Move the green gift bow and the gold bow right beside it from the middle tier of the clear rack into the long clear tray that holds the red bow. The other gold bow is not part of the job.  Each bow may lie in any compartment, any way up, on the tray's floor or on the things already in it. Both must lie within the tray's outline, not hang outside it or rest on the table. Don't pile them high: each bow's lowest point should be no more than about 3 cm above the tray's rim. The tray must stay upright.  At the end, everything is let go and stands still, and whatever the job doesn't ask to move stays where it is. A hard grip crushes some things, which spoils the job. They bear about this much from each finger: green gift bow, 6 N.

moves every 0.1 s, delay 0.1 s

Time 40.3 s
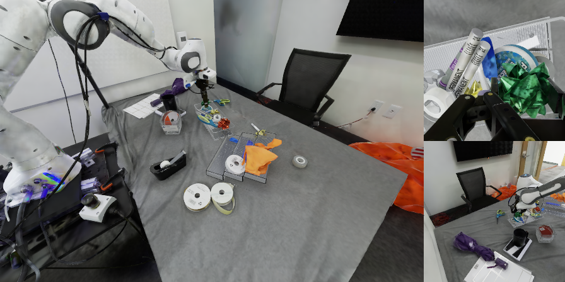C542 R485620468506600501486500599055e402507390

R502500498
R502499499
R501499499
hold
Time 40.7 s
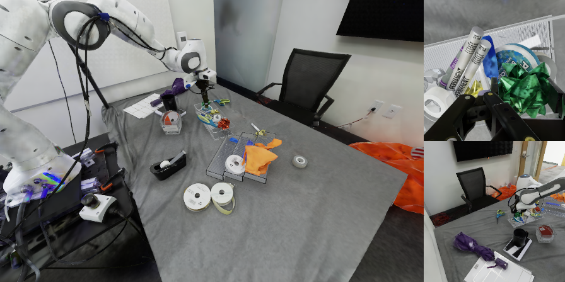C542 R486620468507600500486500599055e402507391

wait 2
R499504500
R499508500
R499510500
R499511500
R501508501
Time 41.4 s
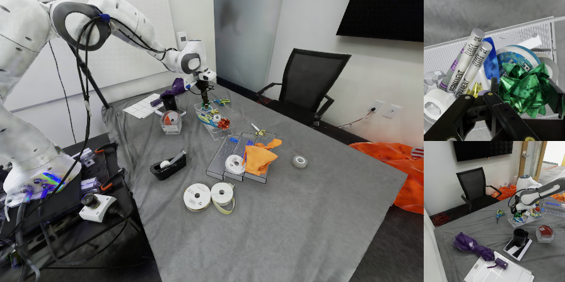C542 R485622467506600500486501599055e402508391

R502505502
R502502502501501499515
R502501503501501499515
R502501503501500499512
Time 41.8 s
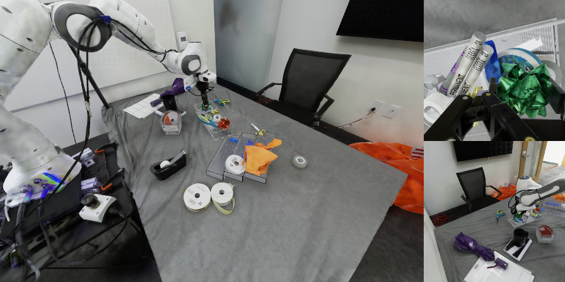C542 R485623467506600499487501599069e402509391

R502501503
R502502502
R502502501
R502501501
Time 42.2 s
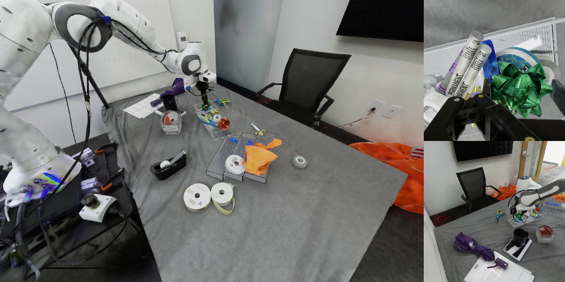C542 R485624468506600500487501599071e402509391

hold
hold
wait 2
R500490499
R500479499
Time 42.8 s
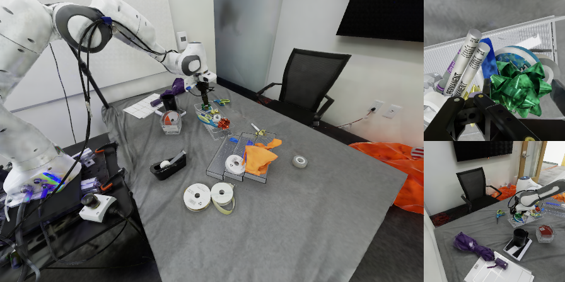C542 R486623468507600501487500599071e402509391

R498460495
R495442491
R490432479499500502517
R483428468498500503517
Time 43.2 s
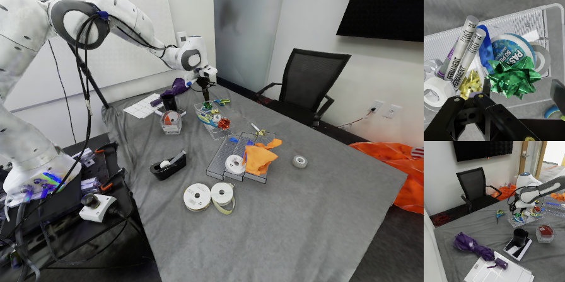C542 R489612470510600502487499599074e401504389

R478438460498500504514
R474449456498499504500
R473464460498498505500
R473475466498497505500
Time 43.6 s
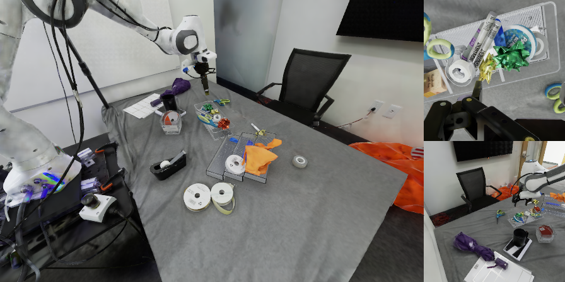C542 R488596462510599502489499599088e397492384

R475485475498497505500
R478492483499497504500
R481495488499497504500
R483497491499497504500
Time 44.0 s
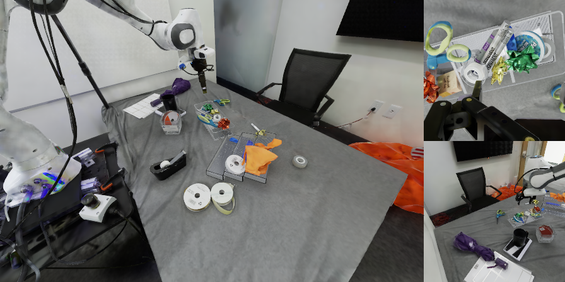C542 R486593458509600501490500599088e395487381

R485496492500497503500
R486496493500497503500
R488495494500497503500
R492495495
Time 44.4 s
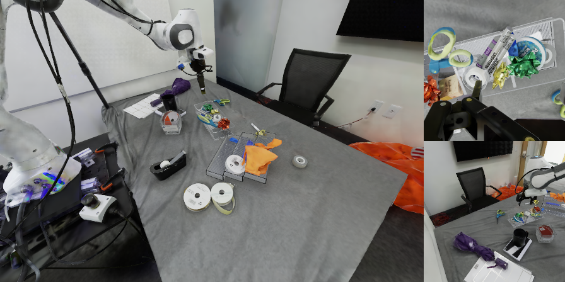C542 R483593456507600501488500599088e394486381

R495497497
R498499498
hold
R501502501
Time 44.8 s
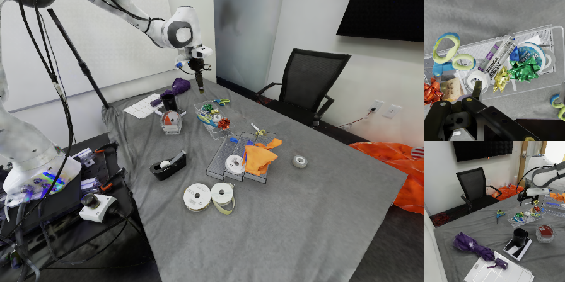C542 R481592455506600501486500599088e393484379

R502502502
R502501502
R502501502
R502501502
R502501502
R502501502
R502501502
R502501502
R502501502
R502501502
R502501502
R502501501
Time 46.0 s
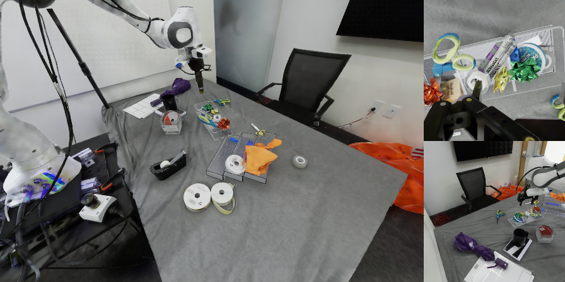C542 R482592455506600501486500599088e393484379

hold
hold
hold
hold
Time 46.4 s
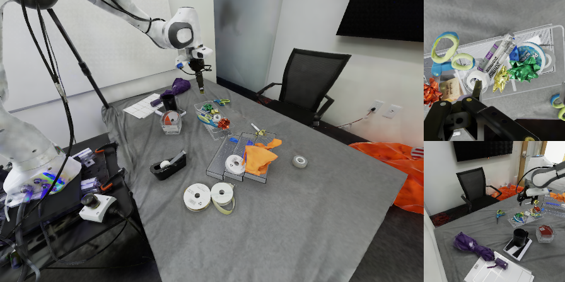C542 R482592456506600501486500599088e394485380

hold
hold
hold
hold
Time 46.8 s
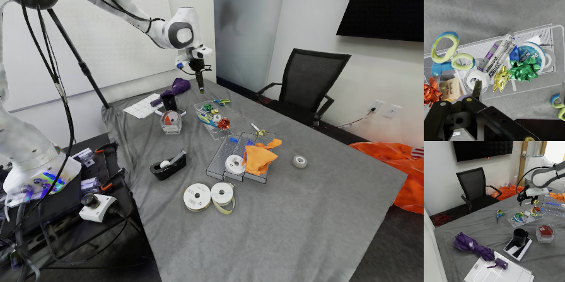C542 R482592456506600501486500599088e394485380

done
